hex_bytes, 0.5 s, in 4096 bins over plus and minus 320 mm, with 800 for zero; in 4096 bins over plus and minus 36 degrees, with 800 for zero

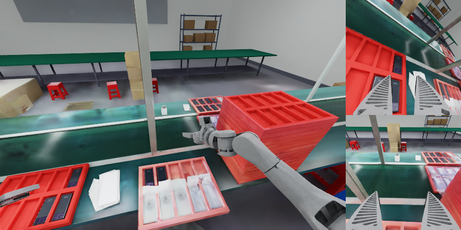R 132 541 627, -18 57 80, 97 0 22, 120. L -617 624 323, 28 60 75, 79 -59 18, 62. Base. Camera 806, 1 55 83, 100 -1 0

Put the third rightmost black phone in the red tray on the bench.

done
